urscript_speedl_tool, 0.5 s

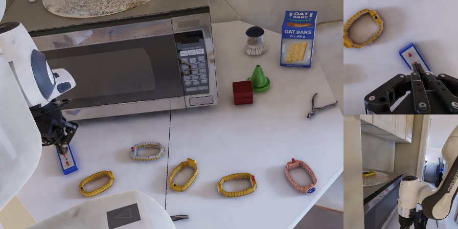R -376 635 633, -1 100 1, -99 -1 16, 5. Camera 691, -10 66 74, 99 15 0

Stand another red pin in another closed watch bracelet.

speedl(in_tool([0.127, -0.091, 0.024, -0.01, -0.01, -0.48]), a=5)
rq_move(255)
